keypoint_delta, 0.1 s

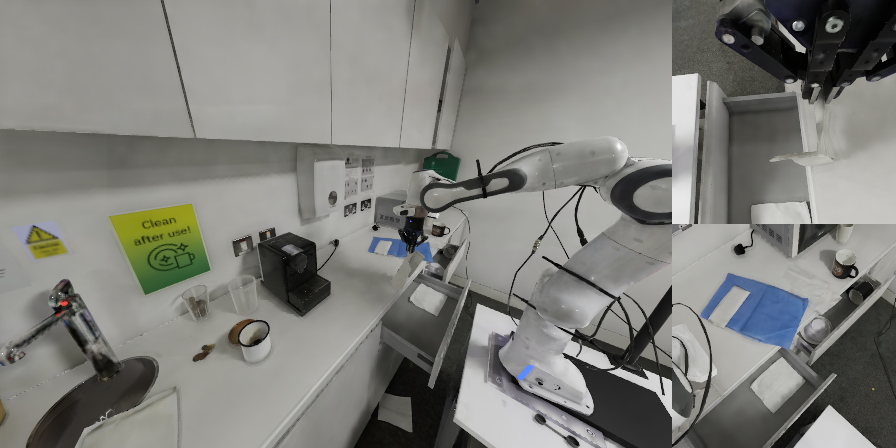R 328 403 739, 1 100 0, -69 1 73, 9. Camera 605, 0 35 94, 100 0 0

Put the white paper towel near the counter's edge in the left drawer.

R506502503493500507505500495
